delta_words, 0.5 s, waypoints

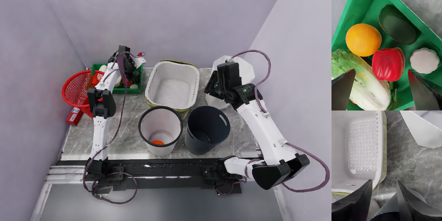R 226 560 454, 2 63 78, 94 25 -23, 41. L -235 746 735, 11 79 61, 60 44 -67, 87. Camera 864, 2 86 51, 100 -2 0

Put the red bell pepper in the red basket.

R tipaway 0 open 1 L left 10 down 53 away 13 tipnear 2 tipleft 1 open 1
